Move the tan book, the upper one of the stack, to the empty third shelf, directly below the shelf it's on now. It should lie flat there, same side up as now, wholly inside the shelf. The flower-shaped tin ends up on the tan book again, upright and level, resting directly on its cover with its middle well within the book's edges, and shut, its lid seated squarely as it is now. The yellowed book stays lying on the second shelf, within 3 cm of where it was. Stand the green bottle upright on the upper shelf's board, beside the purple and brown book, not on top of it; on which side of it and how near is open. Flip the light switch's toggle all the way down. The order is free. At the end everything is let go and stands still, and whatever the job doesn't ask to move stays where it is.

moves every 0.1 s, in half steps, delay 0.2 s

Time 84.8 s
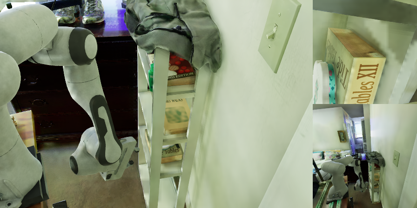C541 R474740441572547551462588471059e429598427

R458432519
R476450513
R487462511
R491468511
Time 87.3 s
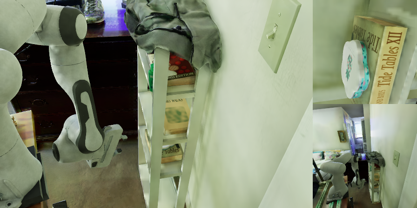C541 R464727445574544550463590476059e423586432

hold
hold
hold
hold
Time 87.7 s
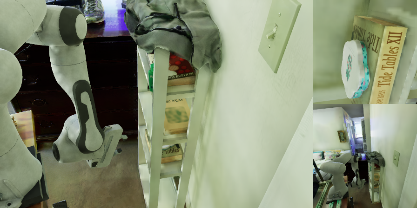C541 R464727445574544550463590476059e423586432

hold
hold
hold
hold
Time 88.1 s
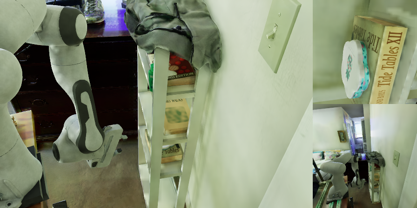C541 R464727445574544550463590476059e423586432

hold
hold
hold
hold
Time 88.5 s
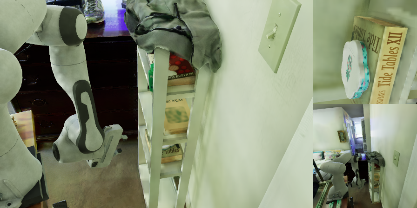C541 R464727445574544550463590476059e423586432

done
